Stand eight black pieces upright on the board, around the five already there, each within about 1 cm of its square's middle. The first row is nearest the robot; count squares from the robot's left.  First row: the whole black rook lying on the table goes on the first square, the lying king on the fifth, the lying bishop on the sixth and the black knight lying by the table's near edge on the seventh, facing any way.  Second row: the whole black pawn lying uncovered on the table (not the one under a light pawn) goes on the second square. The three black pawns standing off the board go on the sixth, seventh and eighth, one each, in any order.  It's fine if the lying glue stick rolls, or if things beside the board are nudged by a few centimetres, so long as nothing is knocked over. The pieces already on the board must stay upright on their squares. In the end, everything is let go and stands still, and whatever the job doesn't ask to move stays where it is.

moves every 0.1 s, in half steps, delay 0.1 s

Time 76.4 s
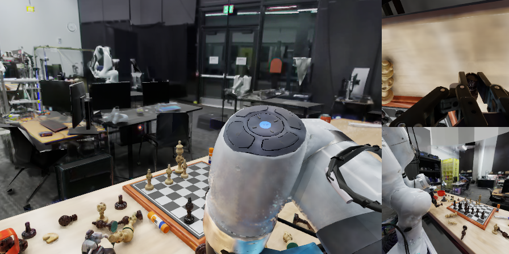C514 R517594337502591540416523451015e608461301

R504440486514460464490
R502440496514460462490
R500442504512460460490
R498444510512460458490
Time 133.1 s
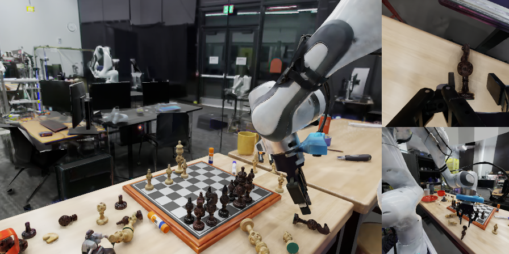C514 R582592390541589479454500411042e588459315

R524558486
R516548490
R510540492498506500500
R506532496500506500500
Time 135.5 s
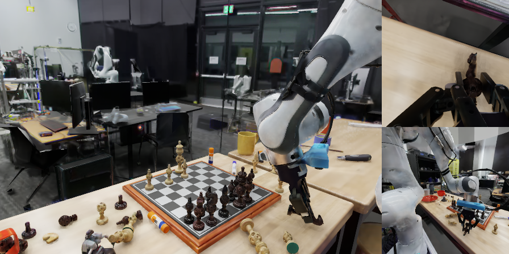C514 R584598393540589479449503414025e588460322

R422410570502546510490
R420418568500550510490
R420426566500552510490
R422440562498552510490
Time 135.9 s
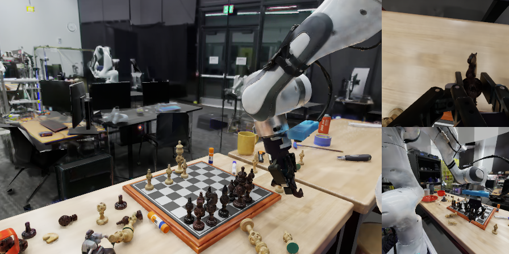C514 R574584404533591476431506428025e588460324

R424448558496550510490
R436462544494540510490
R434466544494540510490
R430466544492542510490
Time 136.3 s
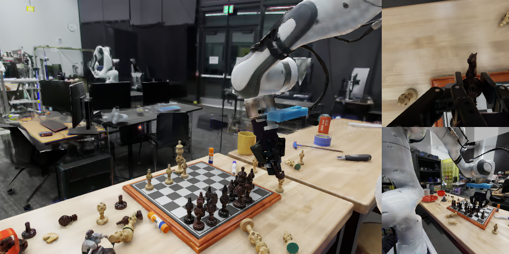C514 R565576414524593472417505445025e588461332

R436468536492536508490
R430468540492538508490
R424468544492540508490
R430474536492534508490
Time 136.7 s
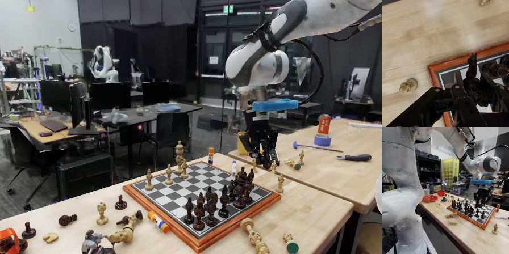C514 R558572422517593469408504462025e588463339

R420478538490536510490
R412484540490538508490
R418488534490534508490
R414502536488534508490
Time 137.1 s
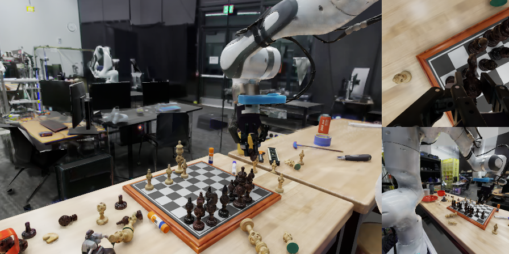C514 R550569429510594466402503480025e588465347

R410514536488538508490
R416518530488534508490
R418532528486534508490
R418544526486534508490
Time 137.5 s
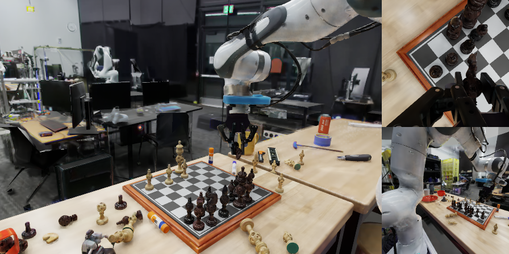C514 R541571435503593463400502497025e587470356

R422548522488532508490e478542560
R424560518488532508490e476542554
R430568512490532506490
R436568508490530506490
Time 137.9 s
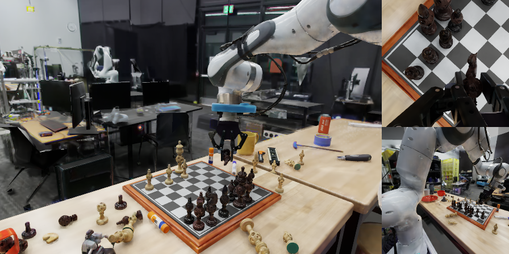C514 R533580439496591459401501513025e585475364

R450550504492524506490
R458542500494520506490
R464532498496516506490
R466528496496514508490
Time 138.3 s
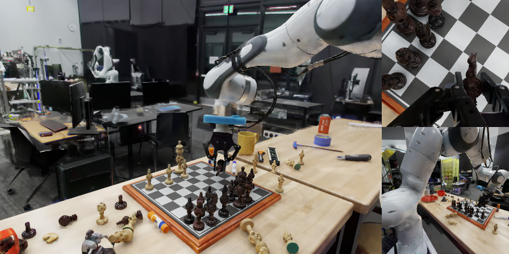C514 R528590440492590457403502524025e583480369

R468524494496512508490
R472522492496512506490
R474516492496510506490
R476514490496508506490
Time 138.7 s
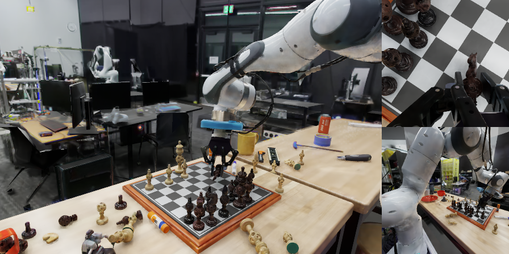C514 R526594440489589457404502529025e583482371

R476512490498506506490
R476514490498506506490
R476514490498506506490
R478510488498506506490
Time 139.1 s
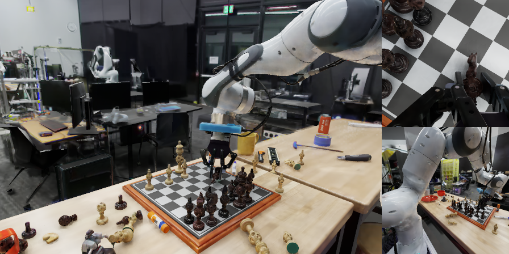C514 R525596440489589456405503530025e582483372

R480506488498504506490
R482502488498504506490
R482498490498504506490
R482498490498504506490
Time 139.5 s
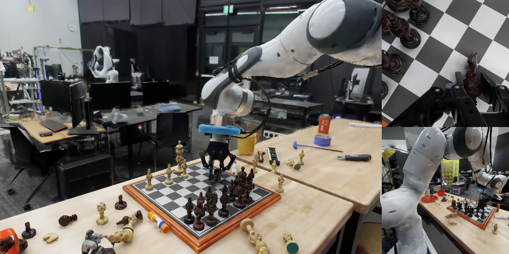C514 R525598440488589456405503531025e582483373

R482498490498504506490
R486498490
R492498492
R498498494
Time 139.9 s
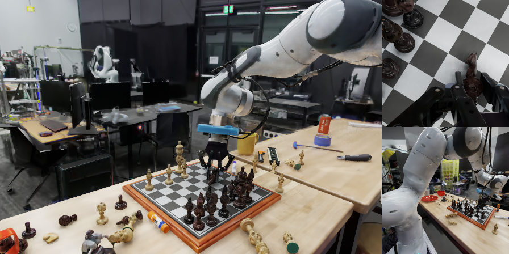C514 R522598439486589456405501532025e582483373

R502498496
R504498496
R504496498
R504496498
R502496498
R502496498
R502496498
R502496498
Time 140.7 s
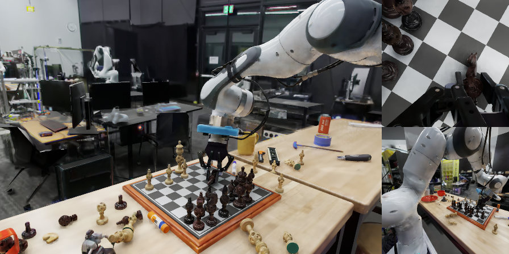C514 R522598439485588456406501533025e582483373

hold
hold
hold
hold
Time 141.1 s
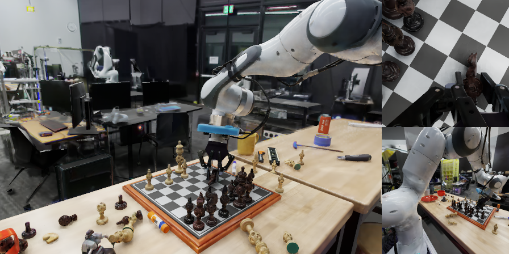C514 R523597438485589456405501532025e582483372

hold
R500504502
R500508502
R500508500
R500506500
R498506502500500500514
R498504502500500500514
R498504502500500500514
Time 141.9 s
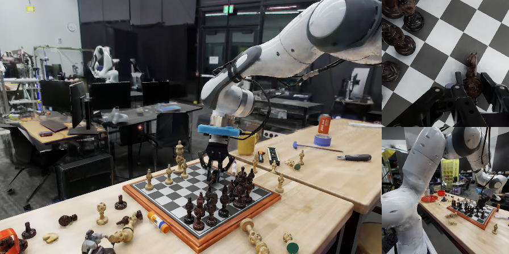C514 R523598438485589456405501532028e582483372

R498502502500500500509
R498498504514500496500
R500494504526500492500
R502490500538500486500
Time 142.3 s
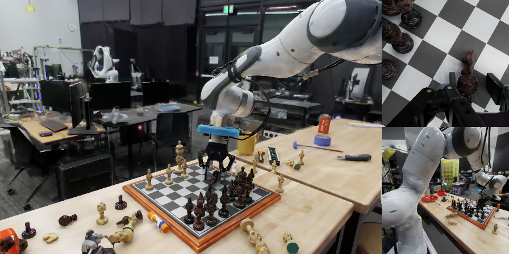C514 R522598440485590459406499533039e581482371

R510486494544498480500
R514484492548500476500
R518484490548500476500
R520488490548502476500
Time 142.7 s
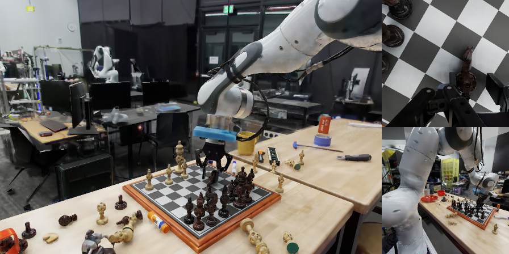C514 R521598441490597479405497532040e580476364

R520490492548502478500
R518494494548502478500
R516494496548502480500
R512496496548502480500
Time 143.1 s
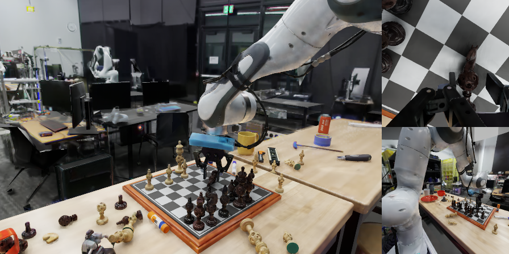C514 R522598441500600503405499532040e579471355

R510496496548502482500
R506498496546502484500
R504500498542502486500
R502498500530502490500
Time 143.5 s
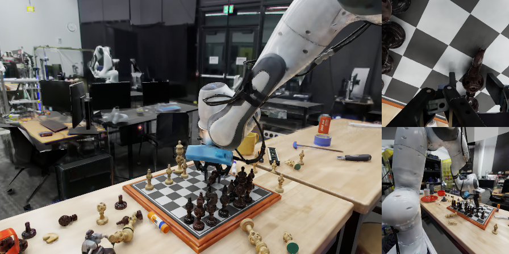C514 R523599441509596526405500532040e577469351

R502494502518500494500
R500490504510500496500
R500490506506500498500
R500490506506500498500
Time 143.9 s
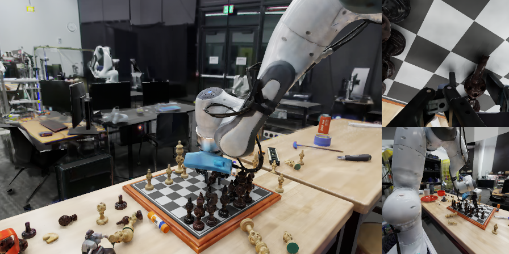C514 R524599441512594533405500532040e577468349

R500490506506500498500
R498492504
R498496502
hold
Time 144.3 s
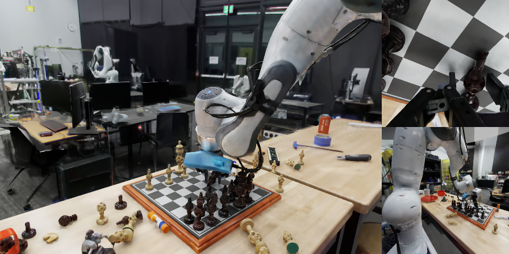C514 R524598441512593535405500532040e577468349

hold
hold
hold
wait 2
R502500500500500500460
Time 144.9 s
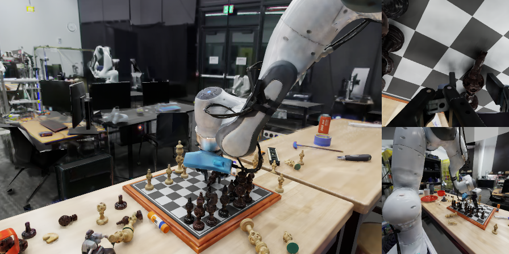C514 R524598441512592536405500532040e577468349

R502500500500500500460
R502500500500500500463
R500500500500500500472
R500500500500500500475
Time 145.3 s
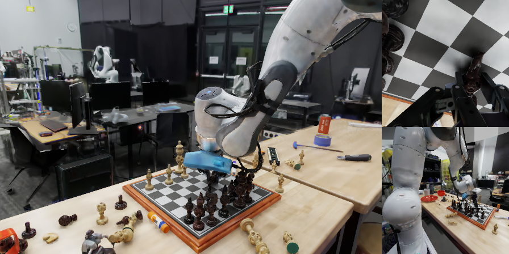C514 R524598442512592536405500532024e577468349

R500500500500500500475
R506478502500504506475
R512456502500508514490
R516432504498516528490
R518418502496520540490
R520414500496520548490
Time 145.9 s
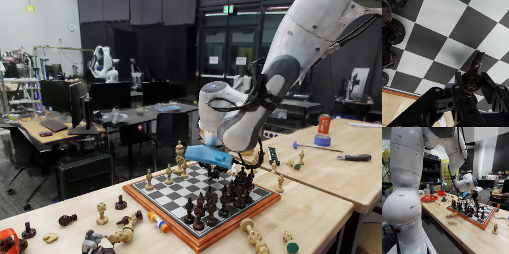C514 R525593443508593536408493538024e579466346

R522416498496520550490
R522424494494520550490
R522430492492522548490
R522434490490522548490
